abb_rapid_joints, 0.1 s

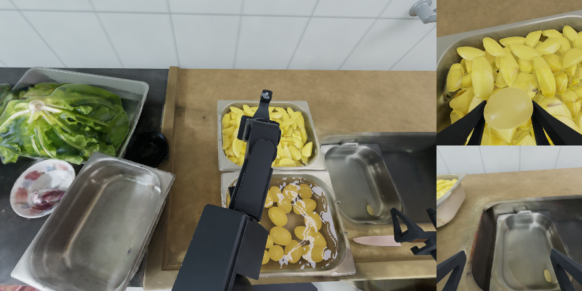R joints 1 5 -2 -113 -6 -1 44, 443 -238 139, 93 -2 -37, -3 -100 -2, 99. L joints 63 -14 -56 44 54 9 -51, 708 147 135, 58 -15 -80, -24 -97 0, 51. Camera 404 293 646, 43 -5 -90, -4 -100 4
T_ROB_R: MoveAbsJ [1.1,4.6,-2.4,-113.1,-5.7,-0.7,43.6], vmax, fine, tool0;
T_ROB_R: g_MoveTo 99.2;
T_ROB_L: MoveAbsJ [62.8,-14.4,-56.3,43.9,54.1,8.7,-50.7], vmax, fine, tool0;
T_ROB_L: g_MoveTo 51.0;

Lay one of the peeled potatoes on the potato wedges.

T_ROB_R: MoveAbsJ [1.4,4.4,-2.3,-113.0,-5.5,-0.8,43.2], vmax, fine, tool0;
T_ROB_L: MoveAbsJ [62.1,-13.4,-56.7,42.1,54.0,8.1,-49.9], vmax, fine, tool0;
T_ROB_L: g_MoveTo 45.3;
